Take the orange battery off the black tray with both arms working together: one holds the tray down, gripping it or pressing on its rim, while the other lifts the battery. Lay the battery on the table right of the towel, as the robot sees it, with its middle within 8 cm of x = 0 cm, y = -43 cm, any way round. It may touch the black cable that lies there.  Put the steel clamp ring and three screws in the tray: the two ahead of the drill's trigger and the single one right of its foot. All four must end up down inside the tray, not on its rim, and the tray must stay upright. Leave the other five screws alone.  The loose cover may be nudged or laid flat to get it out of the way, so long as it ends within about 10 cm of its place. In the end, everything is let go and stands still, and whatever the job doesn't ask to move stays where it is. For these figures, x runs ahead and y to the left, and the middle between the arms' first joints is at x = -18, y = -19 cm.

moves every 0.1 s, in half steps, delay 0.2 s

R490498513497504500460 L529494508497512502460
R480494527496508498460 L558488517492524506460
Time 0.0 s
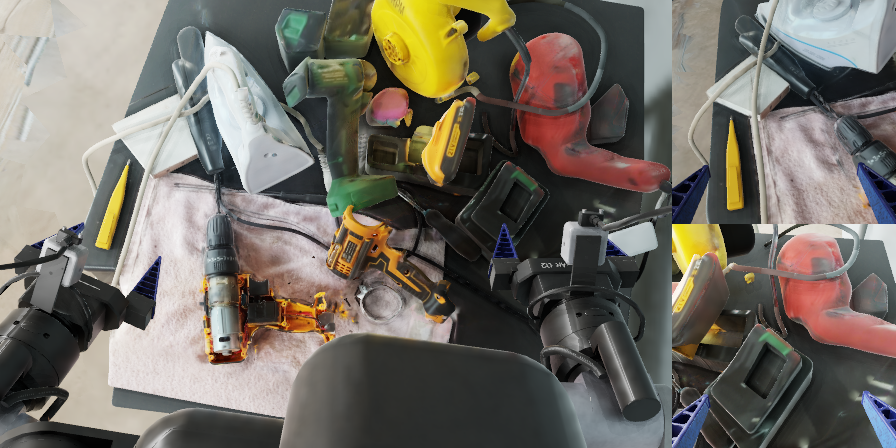C579 R567756300496558581600504502104e565713180 L437755294533556576592500460104e395676192

R474490529498506501475e499518536 L559484518494522505460
R476492528497506502493e515516536 L559486516492522503460
R477494530496504498500 L568486517491526504460
R476492528497504500500 L559484518495524504460
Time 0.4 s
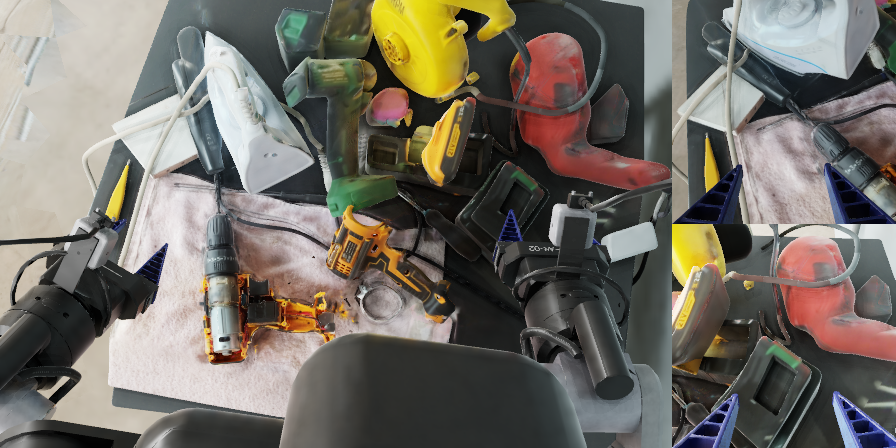C579 R564755305501561579600503496064e562716186 L447753297542563566584500446042e390676201

R478494527497506500500 L559486516495522504475
R477494530497508500500e512514546 L566492515492524506493
R475496526496506501500e528512547 L567486520495524506500
R478496527496504498500 L566490518496522508500
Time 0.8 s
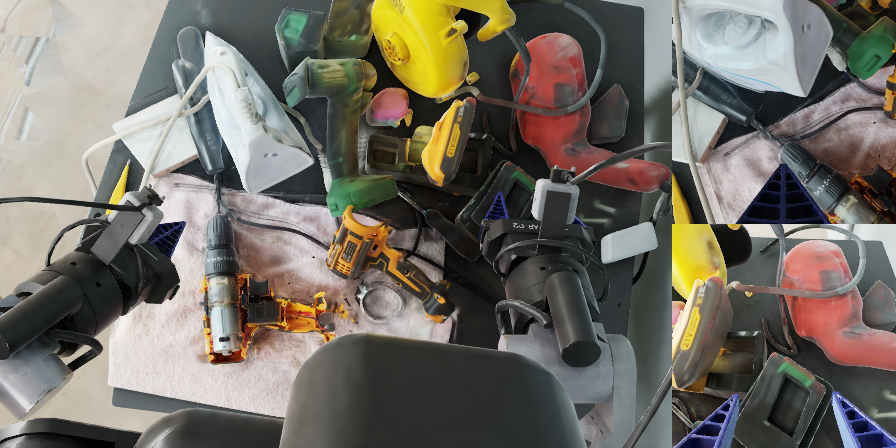C579 R559754311505563577599503490064e559719195 L462751301550568553572500431000e387678219

R476496528497506500500 L569492516496522508500
R476498528497506500500e507508550 L575490516495524506500
R485498516e535504536 L547492512498514504500
R486498518498502497500 L544494515499514506500
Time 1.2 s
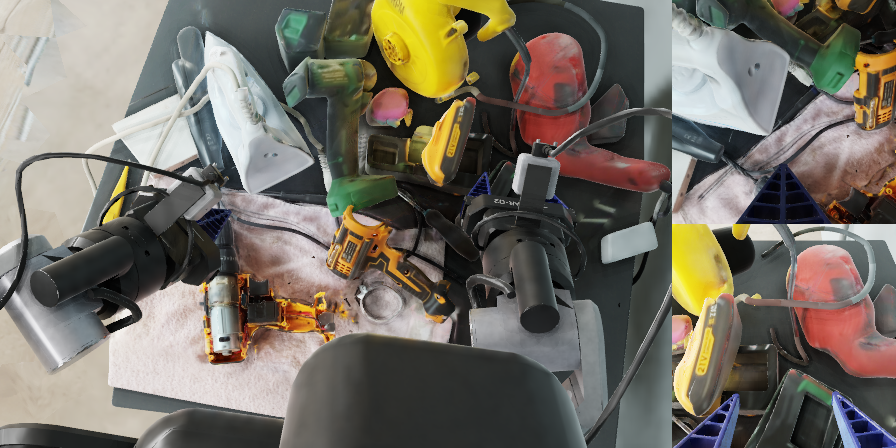C579 R555753316509565575599503486064e560721203 L474750303553573543562500421000e388682233

R482500523496504498500 L560498513493520508500
R476498528496506501500e505502554 L573490520495522506500
R488498517e530500543 L544494515499514506500
R487498520499502498500 L544498515499514506500
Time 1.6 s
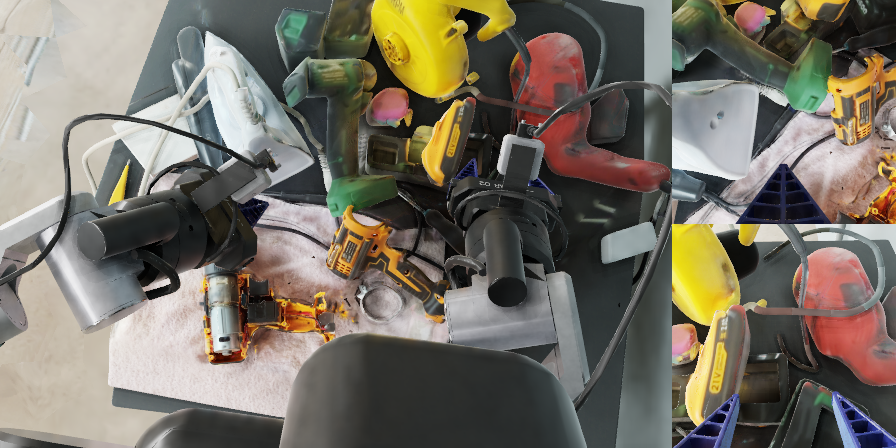C579 R552753320512567573598502482064e561722211 L485749306555577533552500414000e394688247

R482502523497504500500 L558502517496520508500
R476498528497506500500e502496556 L572496523495522506500
R488498517e525494546 L540498517496512505500
R489498518494502499500 L526502515492490499500
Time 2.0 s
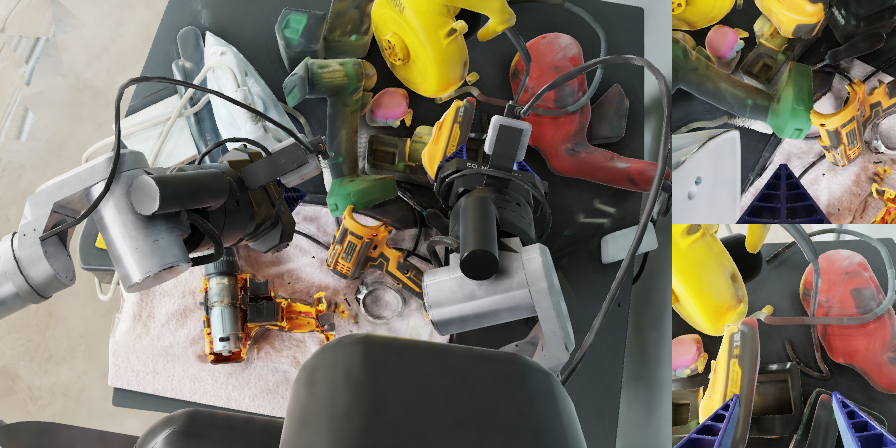C579 R548753324515568571598502478064e563721221 L498749309555580524540500408000e403693259

R484502519488504501500 L528508514484474495500
R483498520488504504500e507486562 L534506519484470492500
R491500512485504506500e524482559 L531506522484470492500
R497498512486502505500 L531508522482470493500
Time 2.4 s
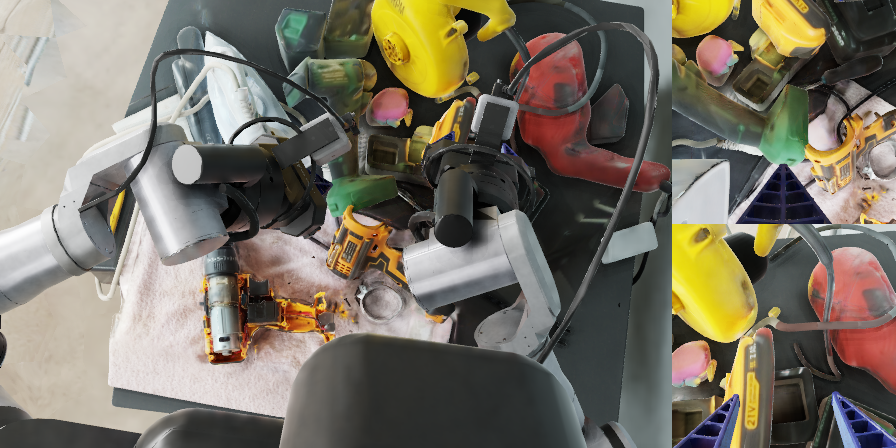C579 R545754327515575565597502476064e564719231 L504750312554581524555488417000e411697264

R495496514488502507500 L531508524484470492500
R494500509485502506500e514480549 L529508526484468492500
R493498510485502506500e522474553 L528510524482468493500
R498496511486502505500 L530508523483470490500
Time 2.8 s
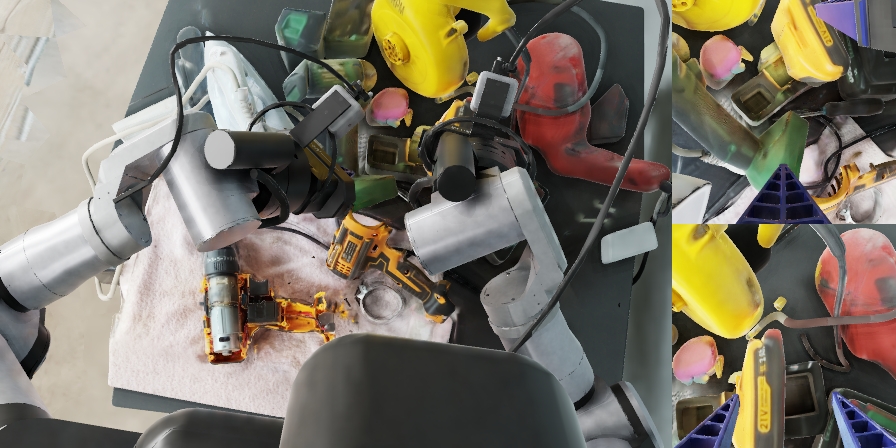C579 R544754329512582556596504474064e566716240 L510752316552581526571475435000e420702266

R496498511486502508500 L528510524483470490500
R496500511483502508500e514472545 L526512525482468493500
R493498510485502506500e519468548 L528514524482468493500
R501496512486502505500 L531526524485474494500
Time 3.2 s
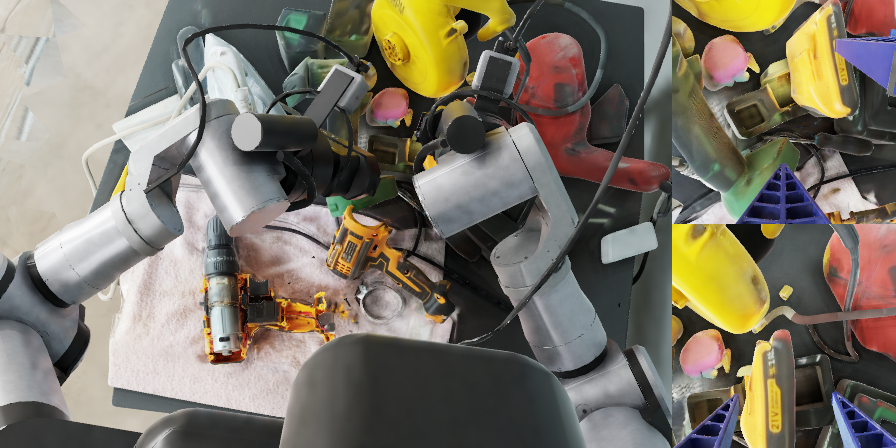C579 R542754331507588546596507472064e568711249 L516755320551582527582462457000e428706267

R496500508485502506500 L530536527489478496500
R498500507491502504500 L519524518493488498500
R495498504494502502500e525476524 L512526509
R497500502494500502500e534472525 L509532508
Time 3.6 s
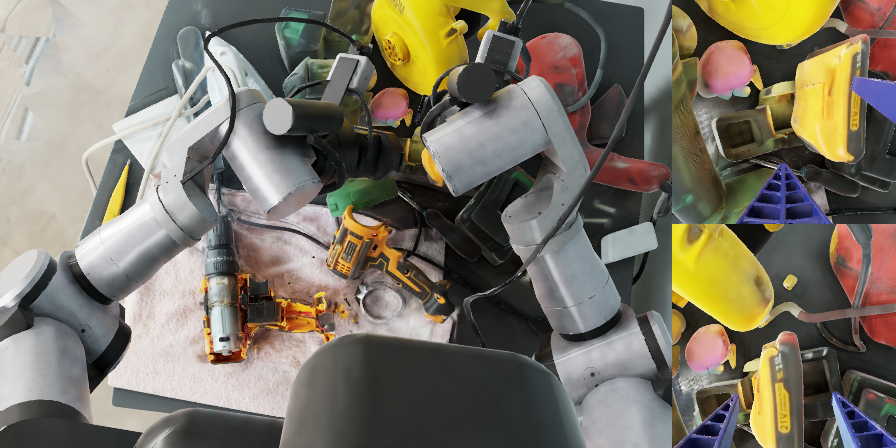C579 R541754332504592538595508470064e570706256 L521761325550582527586457470000e435708267

R503498508 L509532506
R500500503498500501500 L506526505
R500498503497502502500e518482514 L505520504
R500498503e523476518 L505516504
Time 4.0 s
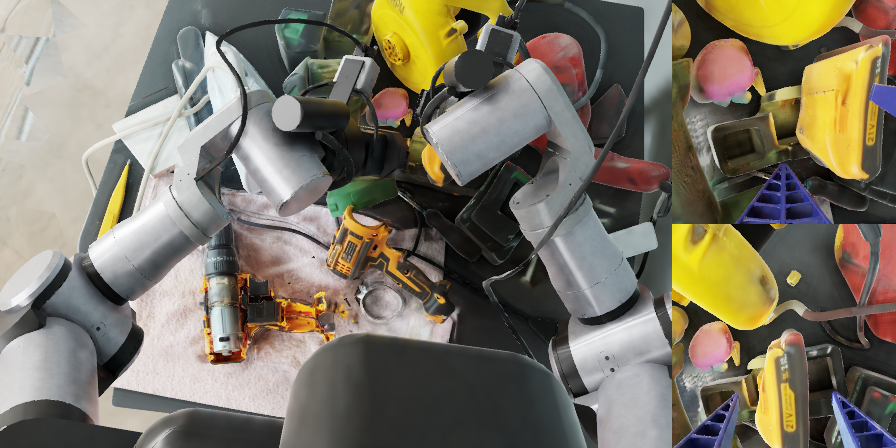C579 R541754332503593536595508470064e573703259 L523766326550582527586457471000e438709267

R504498505 L505514504
R500500503497500500500 L502512503
L502510503
Re522478513 L502508503
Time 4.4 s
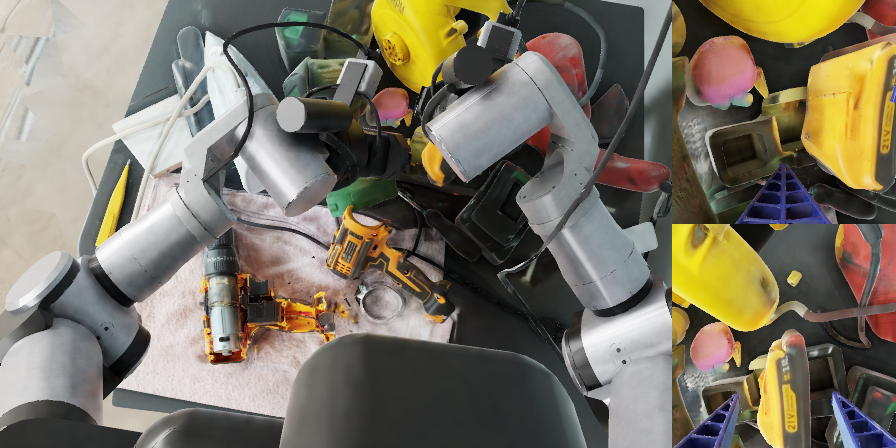C579 R541754333503594535595508469064e575700261 L523769326550582527586457471000e439709267

Re526476515 L504508502
R502498503 L505508504
L504504502
hold
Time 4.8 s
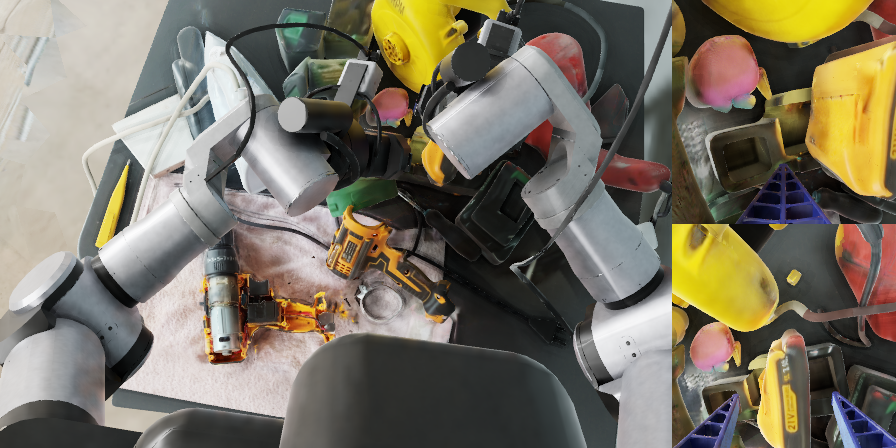C579 R541754333504594534595508469064e577698262 L524771327550582527586457471000e440709267

hold
hold
hold
hold
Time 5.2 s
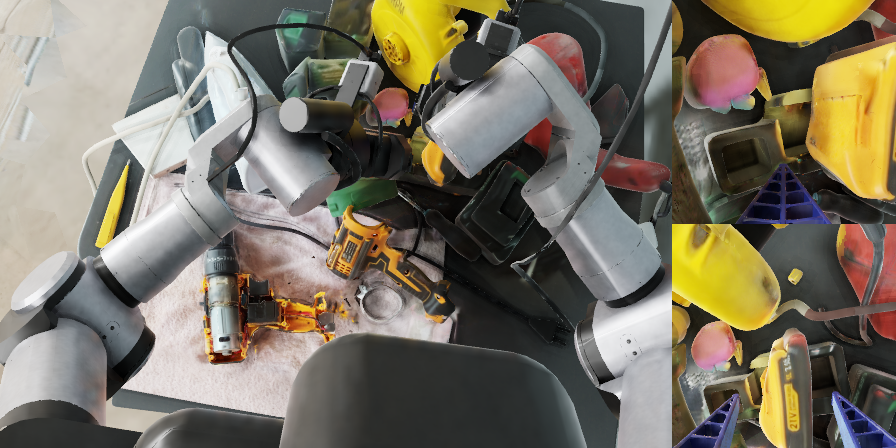C579 R541754333503594534595508469064e577698263 L524771327550582527586457471000e440709267

hold
R500504500498500501500
R498508501 L501502502
R500510503500498500500 L501504502
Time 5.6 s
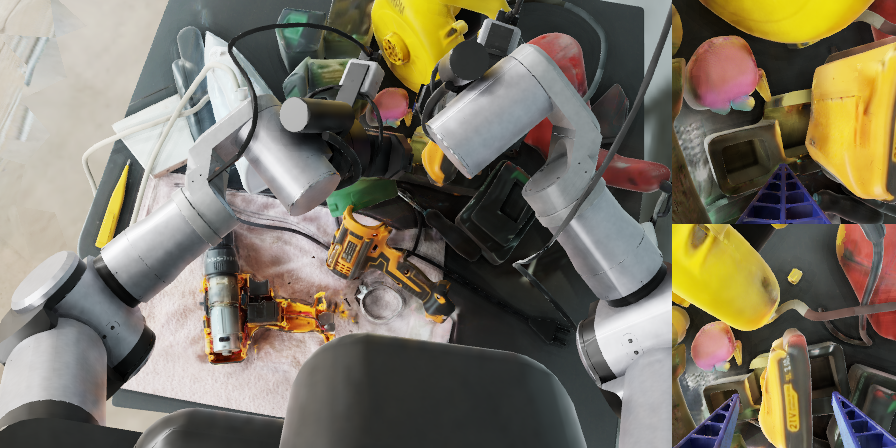C579 R541754333503594534595508469064e577698263 L524771327550582527586457470000e440709267

R498508501
R497510500e511490504 L501504502
R499512498e514490505 L503504500
R503510500500498500500 L503504500
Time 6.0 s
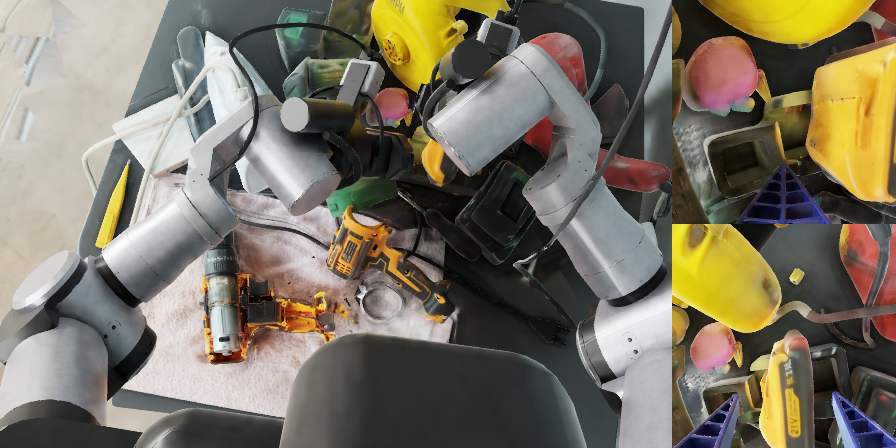C579 R540756333502594534595509469064e578697263 L524771327550582527585457470000e440709267

R500508500
R502508499 L501502502
R502512499 L501504502
R500514497 L501504502
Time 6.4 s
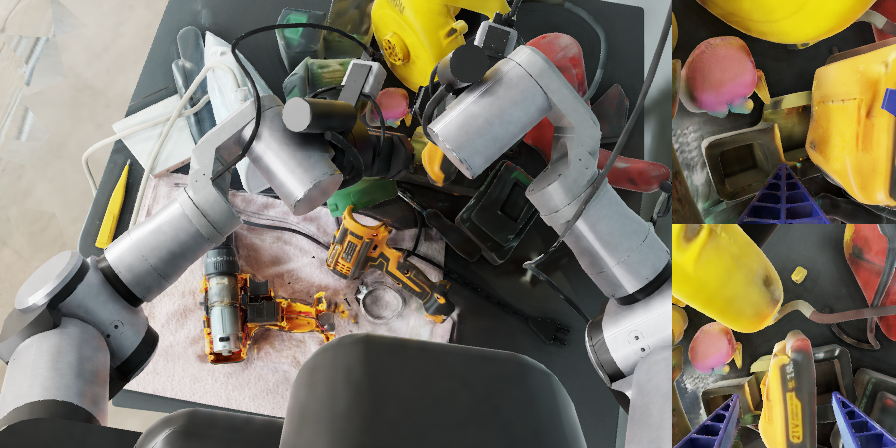C579 R541757334502594534595509470064e579697263 L525772327550582527585457470000e441709267

R500510497 L501504502
R499510498e505494504
R497512500e505494504 L501504502e493494508
R503510500 L501504502e494492509
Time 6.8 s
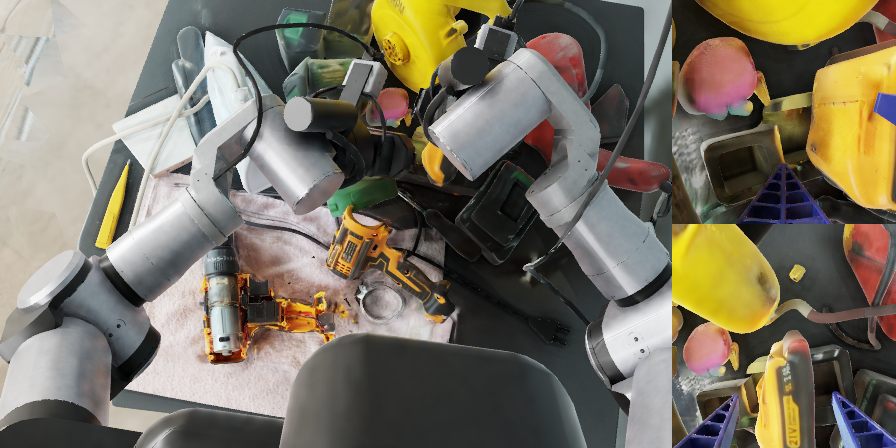C579 R540760333502594534595509470064e579697263 L525773327551582527585457470000e441709267

R500508500 L497504502
R500508500 L498504501
R500510500 L498504501
R499512498 L498506501
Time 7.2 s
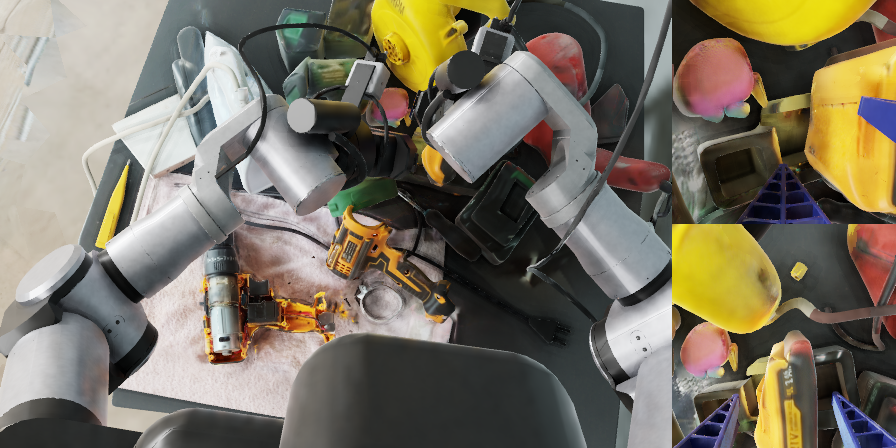C579 R541761334502594534595509470064e580696263 L525773328550582527585458470000e441709268

R498510497 L500504500
R498510497 L500504500
R499512498 L502504499
R499514498 L502504499
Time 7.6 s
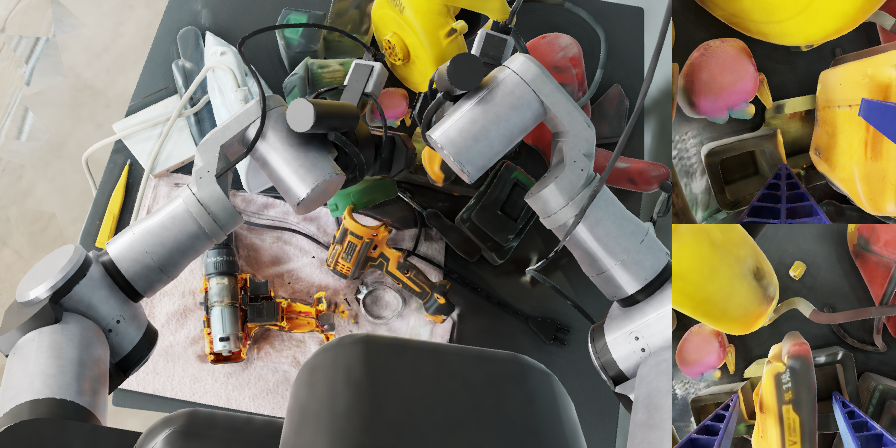C579 R541762334502594534595509470064e579697263 L525774328550582527586458470000e441709268

R499510498 L502504499
R499510498 L500504500
R499512498 L500504500
R498514497 L499504498
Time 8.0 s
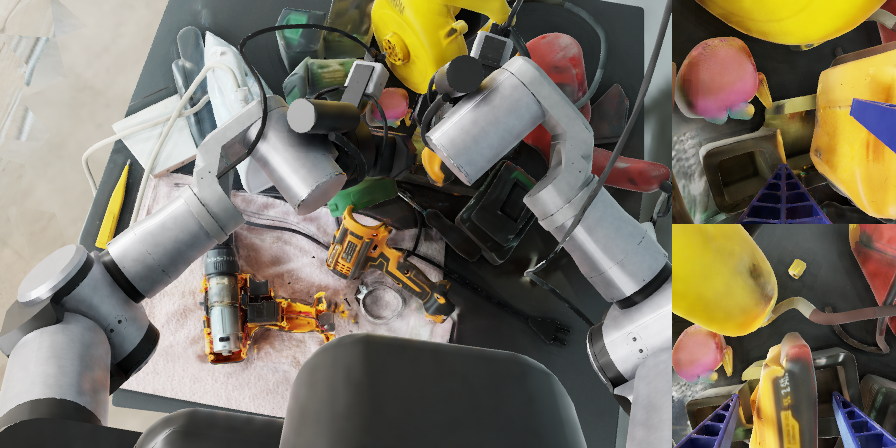C579 R541765334502594534595509470064e579697262 L525775328550582527586458470000e441709268

R498510497 L499504498
R498506497 L500506500
L499510498
L500510497
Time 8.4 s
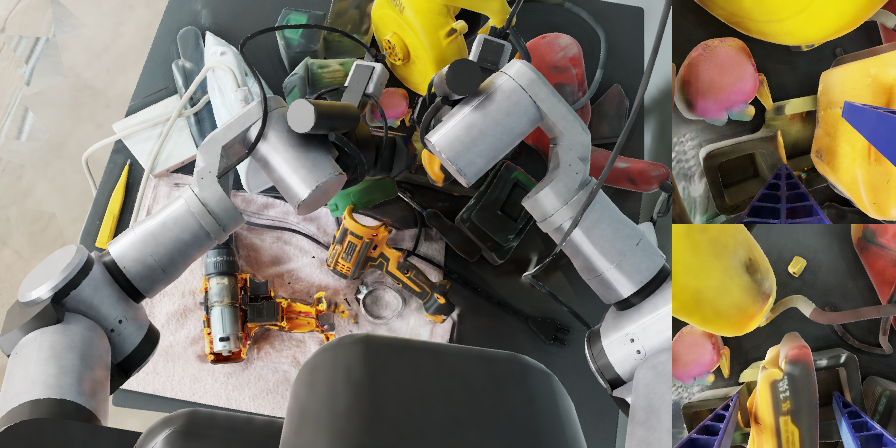C579 R541766333502594534595509470064e579698262 L525775328550582528586458470000e442709268

L500510497e494496505
L498510497e494496505
L493510500
L493512500
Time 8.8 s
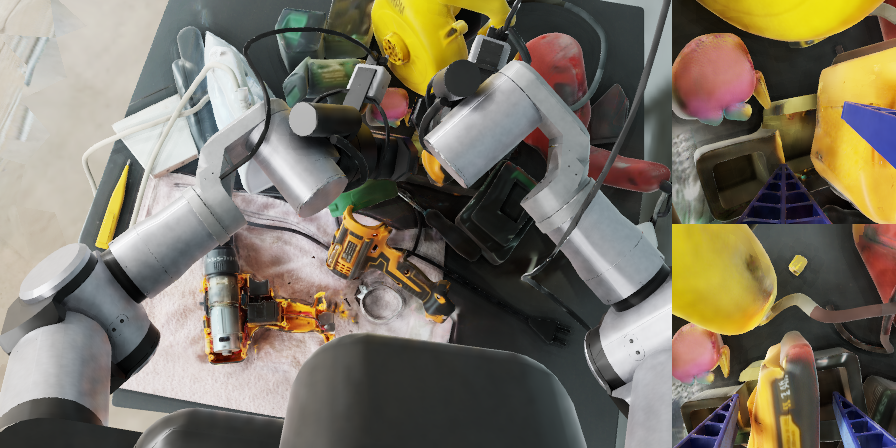C579 R541766333502594534595509470064e579698262 L526776328551581528585457470000e442708268

L500500500500500500500
L500500500
hold
hold
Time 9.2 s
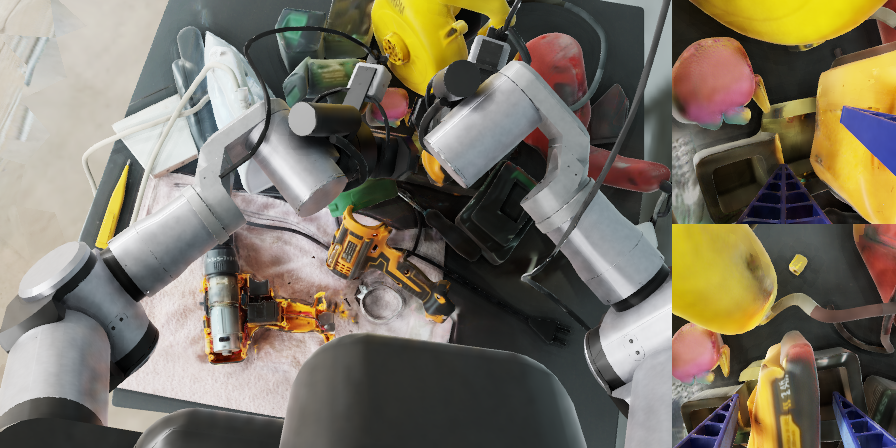C579 R541766333502594534595509470064e579698262 L527776328551581528585457469000e442708269

hold
R500500500500500500460 L499504498
R500498500500500500460 L499506498
R500498500500500500460 L499506498
R502500499500500500460 L497504500
R502500499500500500460 L497504500
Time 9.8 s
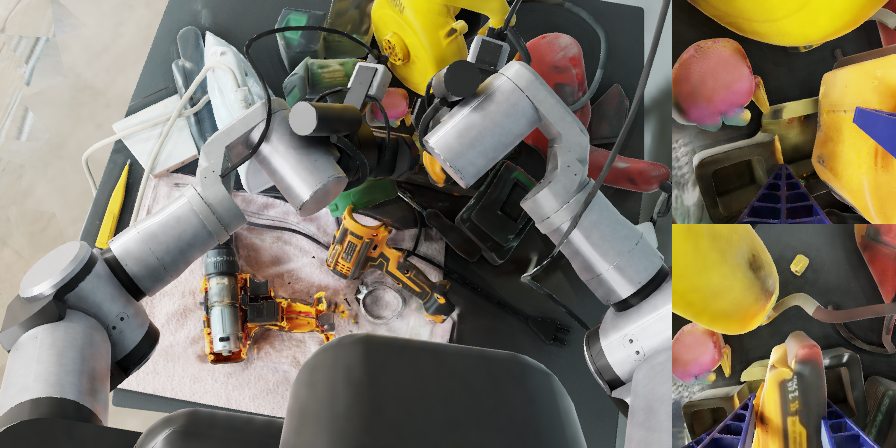C579 R540766333502594534595509470041e579698262 L527776328551581528585457470000e442708269

R502500499500500500460 L496504498
L496504498
L496504498
L498504497
L499504498
L499504498
R501478502 L497504500
R501458502 L497504500
R499434506503506500490 L499504498
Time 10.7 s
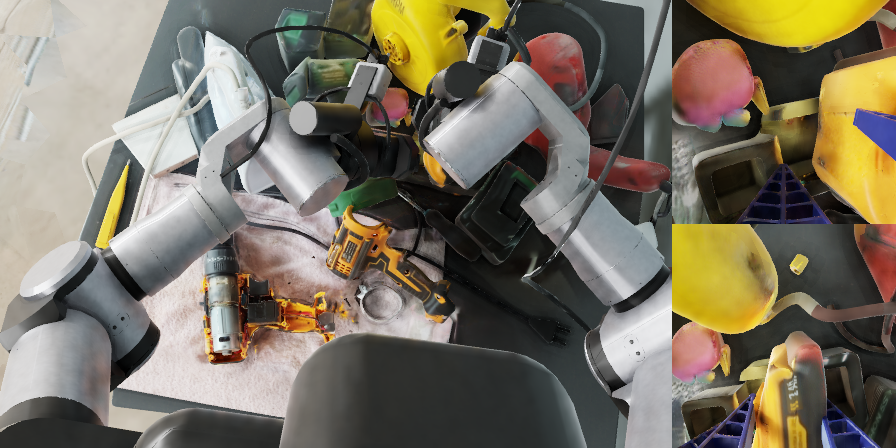C579 R541765332503595532595508470041e579697262 L527776328551581528585457469000e442708269

R501426502503512500490 L497504500
R504444499503522498490 L497504500
R504466499504532495490 L498504497
R502478496502534493490 L481478494
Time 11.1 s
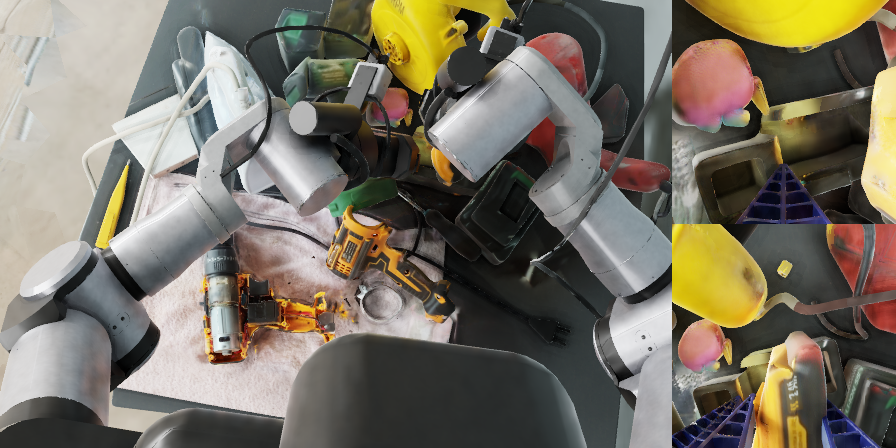C579 R544754331509594532590506457041e579695265 L527776328551581528585457469000e440708269

R501478494501532494490e486480521 L464454492
R500486500500518497490e500476517 L480460503
R506488501502516496490 L482458496502500499500
R506488495504526495490 L468448487501502502500
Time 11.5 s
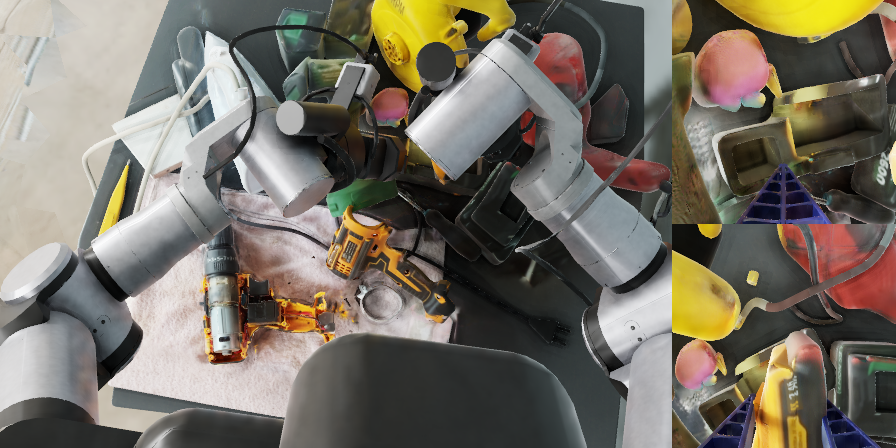C579 R544751329518594529581503442041e577693267 L522772327550582527585458470000e436707268

R502488496502522496490 L471448492
R503488488502524496490e499480516 L475458484505512506500
R510484477502532493490e504476515 L471464472508524514500
R516486458504528492490 L474464472509526516500
